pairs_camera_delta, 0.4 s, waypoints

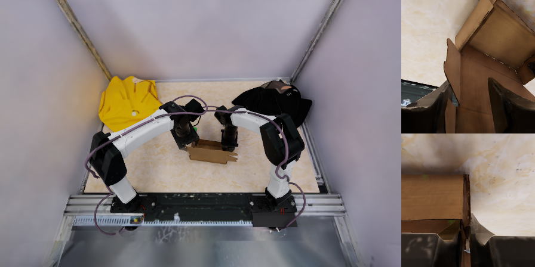R 131 97 885, 2 60 80, 99 11 -11, 7. L -48 54 801, 6 35 93, 88 -46 12, 42. Camera 855, -3 -49 -87

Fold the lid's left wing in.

R: position x=+0 y=+4 z=+7 rotation rx=+0.0 ry=-0.6 rz=+0.2 grip=-7 | L: position x=+1 y=-6 z=+6 rotation rx=+0.7 ry=+11.3 rz=+32.7 grip=-15
